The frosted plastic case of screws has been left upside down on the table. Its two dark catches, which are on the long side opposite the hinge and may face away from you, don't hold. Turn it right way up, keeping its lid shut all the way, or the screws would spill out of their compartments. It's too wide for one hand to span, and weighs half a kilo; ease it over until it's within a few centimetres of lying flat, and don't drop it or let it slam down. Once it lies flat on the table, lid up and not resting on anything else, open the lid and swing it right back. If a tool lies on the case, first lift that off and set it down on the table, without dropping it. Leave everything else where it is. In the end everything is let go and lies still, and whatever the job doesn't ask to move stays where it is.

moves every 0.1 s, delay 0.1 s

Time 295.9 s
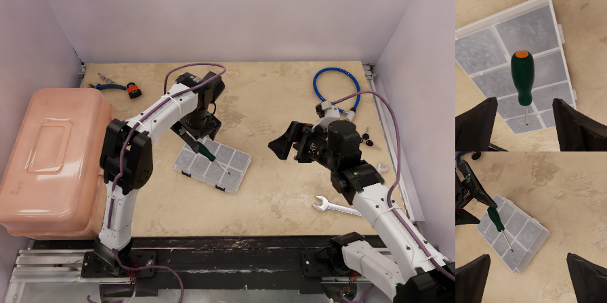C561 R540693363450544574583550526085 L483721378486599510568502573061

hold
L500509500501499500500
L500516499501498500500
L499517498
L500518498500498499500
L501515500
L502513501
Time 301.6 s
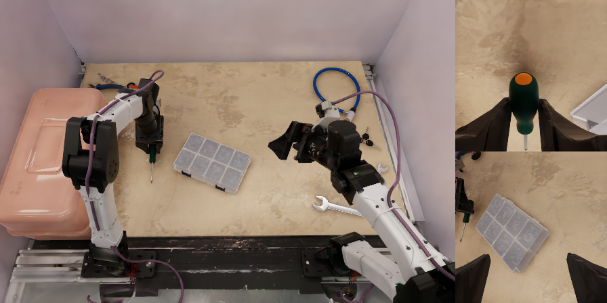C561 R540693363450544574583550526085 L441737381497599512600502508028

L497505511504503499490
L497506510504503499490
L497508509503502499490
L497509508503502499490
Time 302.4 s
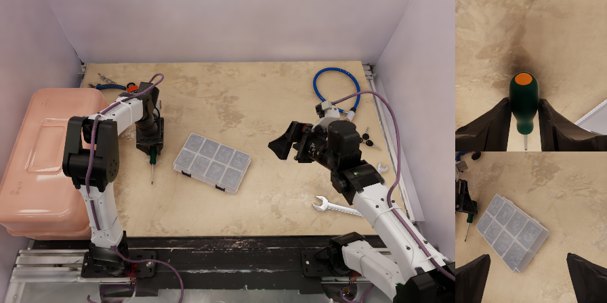C561 R540693363450544574583550526085 L440740381497599514600502508028

L497500508502502499490
L497500508502502499490
L497500507
L498500506
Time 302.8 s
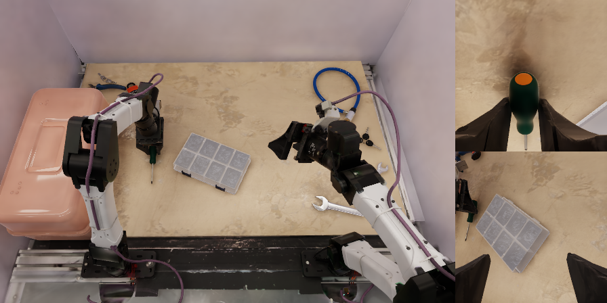C561 R540693363450544574583550526085 L440741382498599514600501507028

L500498505
L500498505
L500498505
L500498505
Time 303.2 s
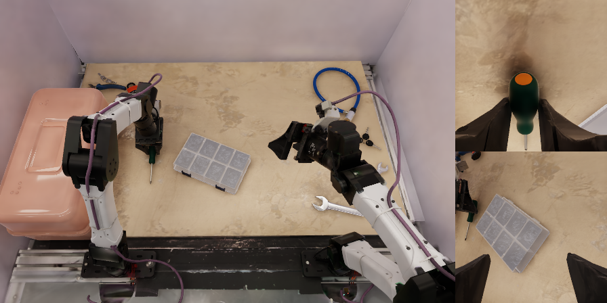C561 R540693363450544574583550526085 L440741382498599514600501506028

L500498504
L500498502
hold
hold
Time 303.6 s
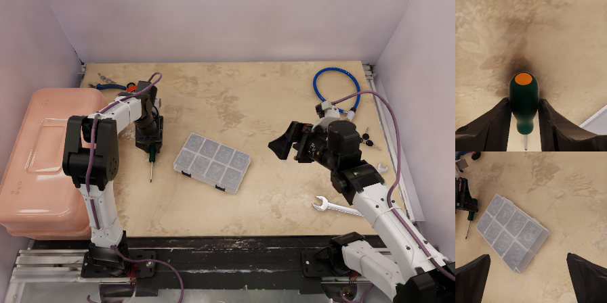C561 R540693363450544574583550526085 L440741384499599516600501506028

hold
L500499499500500500530
L500499499500500500530
L500499499500500500528
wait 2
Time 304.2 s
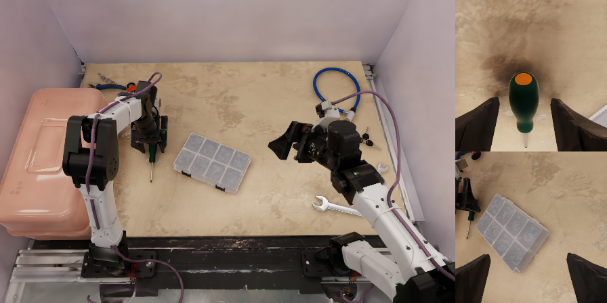C561 R540693363450544574583550526085 L440741384499599516600501506056

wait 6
R496502496500498495489 L501489498
R493504493501497491489 L501479497
R487507486502494484492 L504466494502501500500
R484506483503492479500 L507456492505503500500
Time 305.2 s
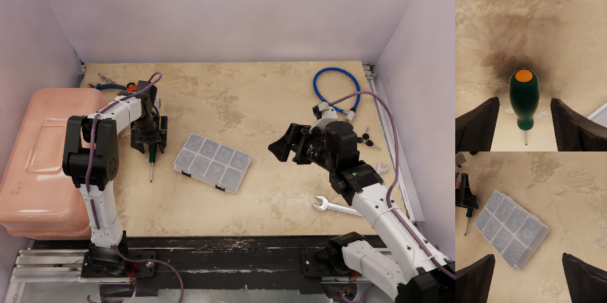C561 R538695361450547573584548527075 L439740383498599514600501506056

R484505483505492475500 L511454486510506500500
R486502485507492474500 L515459482514509501500
R487502488509493473500 L519472475514512501500
R489504489509493473500 L521483473514513502500
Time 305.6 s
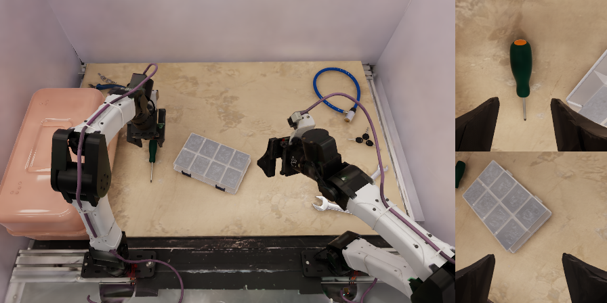C561 R531699353451556567587529539075 L442726380500597525600499502056

R490503490510493473500 L521491477515512501500
R490502491511493473500 L520494480517511501500
R490500492512493474500 L521496482518511500500
R490500493512493474500 L522497484519510500500
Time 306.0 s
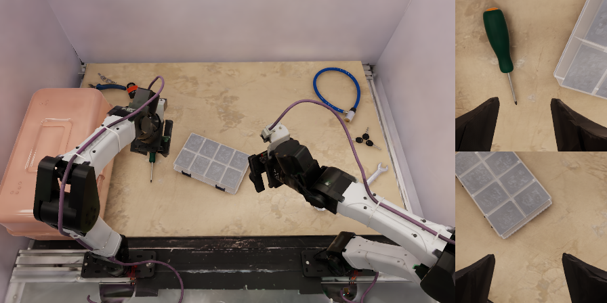C561 R525703347458563565586504551075 L448722370505593537599499490056

R491499495513493475500 L523500486519510499500
R491498496514492475500 L523503487518509499500
R491497496514491476500 L523506489518508498500
R490497497515491477500 L523507490518508497500
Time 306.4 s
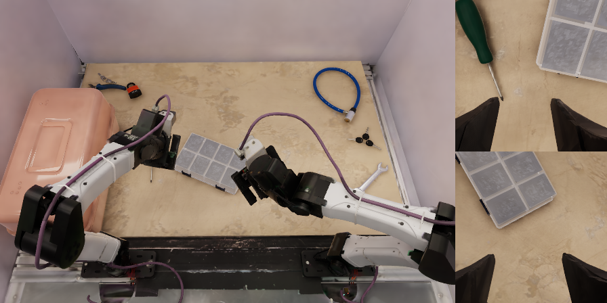C561 R520707342466566566577479560075 L454722362511586549598500479056

R491496499515491477500 L522509492518507496500
R491496500516491477500 L522509494518506495500
R491495502516490478500 L522509497518506494500
R491494503517490478500 L522510500518505494500
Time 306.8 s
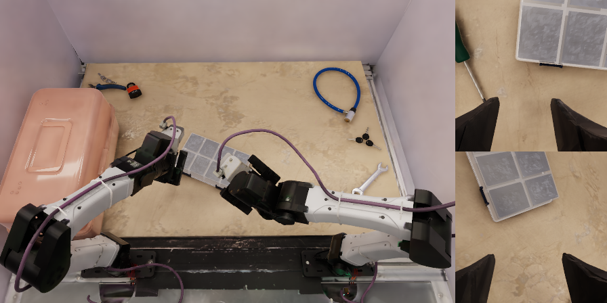C561 R517710339472566570562457566075 L459726356518579559595501469056

R491493505517489479500 L520510503518505493500
R490491507517490481500 L519509506518505493500
R491488508515492487500 L515504508515503493500
R492487509513495492500 L514501511513502494500
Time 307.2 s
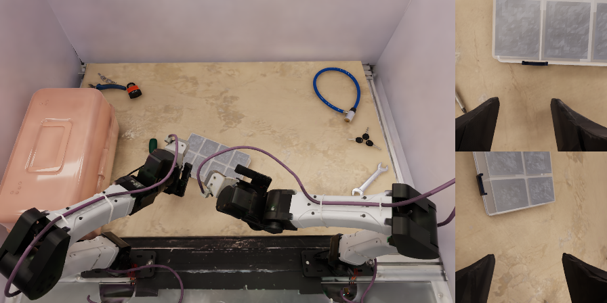C561 R516713338477564574542438567075 L463732353525571565593501463056

R493487509511497495500 L513499512511502495500
R494490508509498496500 L511502510510502497500
R494494506508498495500 L509507507507502498500
R495495505507498496500 L508508505507502499500
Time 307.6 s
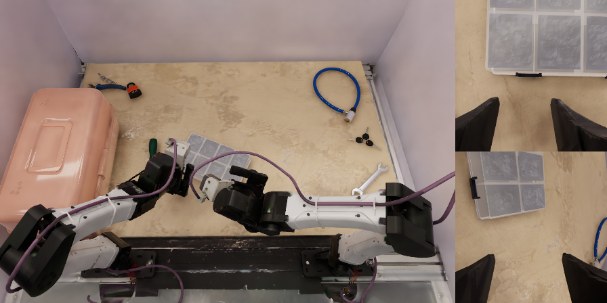C561 R515712340477560577535431564075 L466732355529565570593499462056

R495496505507498496500 L508508506506502498500
R496496505506498497500 L507506505506502498500
R498496504505499497500 L506503504505502499500
R499497503504500497500 L505501503505501499500
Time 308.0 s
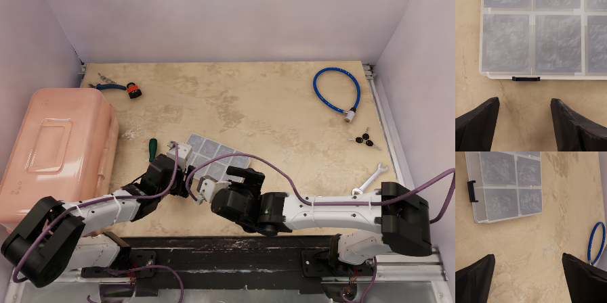C561 R513711341477558578532429563075 L467735356530563571592500461056

R501498502504500498500 L504500502504501499500
R501498502504500498500 L503502500503501500500
R501497502504501499500 L502503499
R501498501503501499500 L502503499
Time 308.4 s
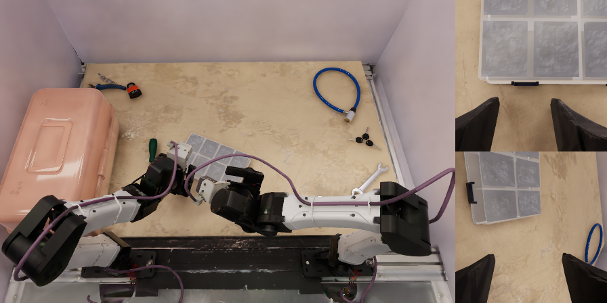C561 R513711342477557579530427562075 L468735357532561573592499461056

hold
hold
hold
hold
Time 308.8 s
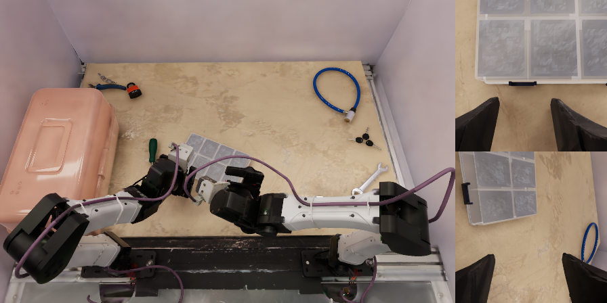C561 R513710342478555580531426560075 L468735357532560574592501460056

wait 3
L500505501
L500509504
L500509504
L501507506
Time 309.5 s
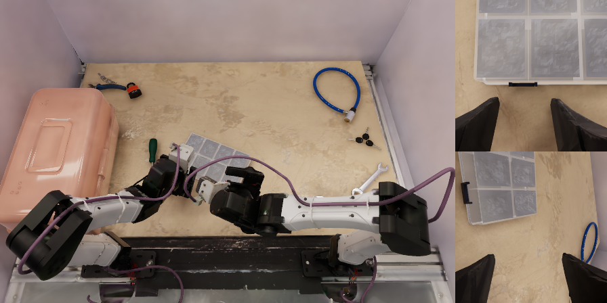C561 R513710342478555580530426560075 L468737357531561573592501460056

L503502509
L504499509
L504499509
L504497511
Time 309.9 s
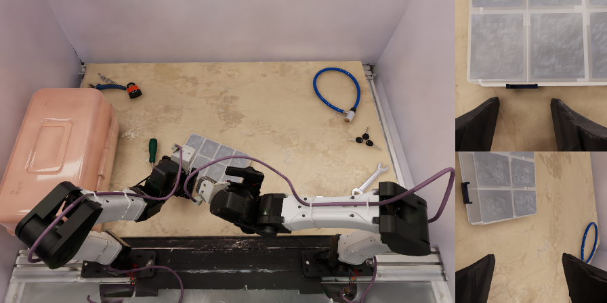C561 R513710342478555580530426560075 L468740358531561573591502460056

L503498511
L503499511
L502499510
L501499509
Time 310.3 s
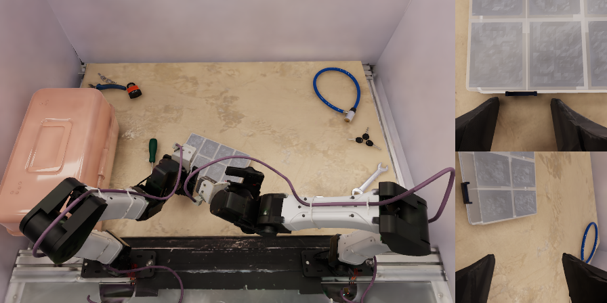C561 R513710342478555580530426560075 L469740360531559574592502460056

L500499507
L500500506
L500499505
L500499505
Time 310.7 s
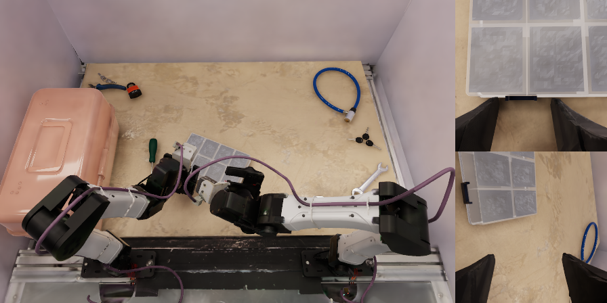C561 R513710342478555580530426560075 L470740361532559574592502460056

L499500505
L499500505
L500499504
hold
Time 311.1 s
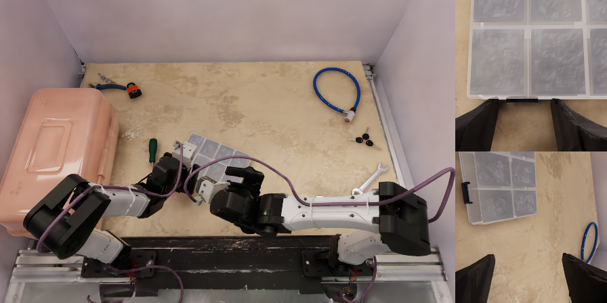C561 R513710342478555580530426560075 L470740361532559574592501460056

hold
hold
hold
hold
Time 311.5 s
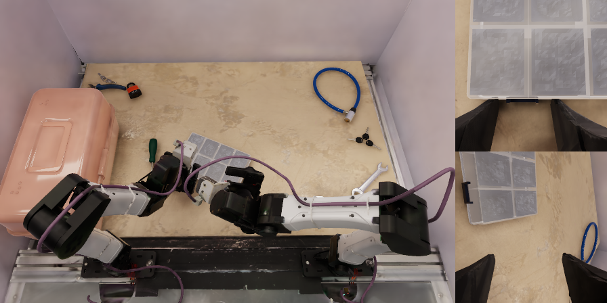C561 R513710342478555580530426560075 L470740361532560573592501460056

hold
L500499502500501500460
L501498503500502500460
L501499503500502500460
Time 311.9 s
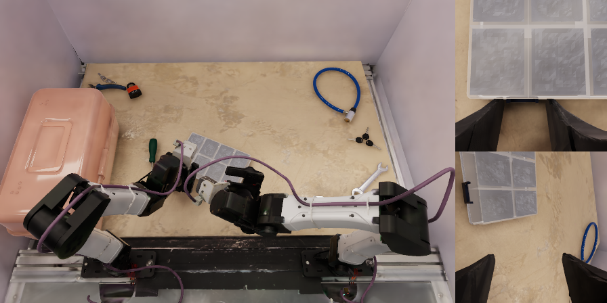C561 R513710342478555580530426560075 L470740362532561573591501460039

L502499501500502499470
L502499501500502499469
L502499500500501499469
L502499500
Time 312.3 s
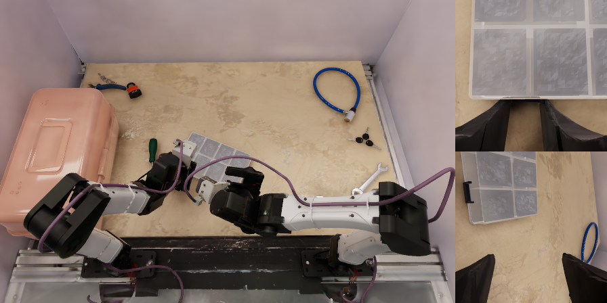C561 R513710342478555580530426560075 L469740362532561572591501459032

L502499500
L502499500
L502499500
L502499500
L502499500
L502499500
L502499500
L502499500
L502494501497500501490
R501500501 L503489501494499502490
L504481502487499505490
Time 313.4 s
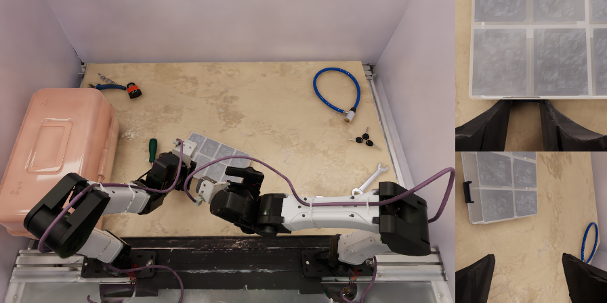C561 R513710342478555580530426560075 L470739362532562572591501459032

L503474502483500508490
R501499502 L503470502480500509490
R501499502 L501470500478501510490
R501499503 L502473500478501511490
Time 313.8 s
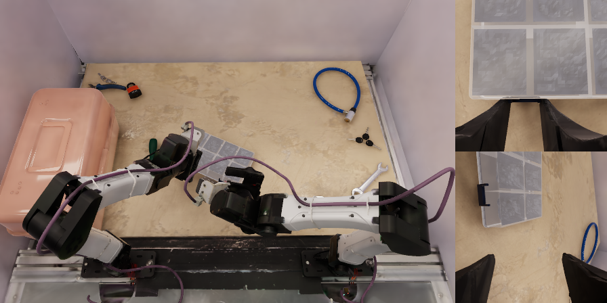C561 R513711342478556580530426560075 L472732365528575560590501457032

R502498503 L502476499477502512490
R501498503 L503477499477502512490
R501498503 L503478498476503512490
R499500507 L503479499476502513490
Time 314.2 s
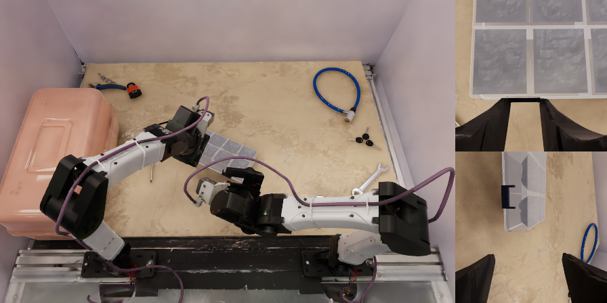C561 R513711342478556580529426560075 L476724368521588542590500455032

R498503511 L502479500475502513490
R495508520 L497485495481502511490
R492514527 L492491489488501508490
R489517530 L488497483492501505490
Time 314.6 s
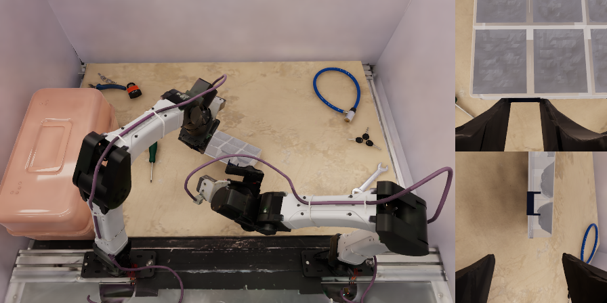C561 R514713344479557580528426560075 L480719373513596525589500454032

R488515529 L488498483494501504490
R486510525501499504500 L489497485495501504490
R487504519501499505500 L489497485495501504490
R488502516501499504500 L489497485495501504490
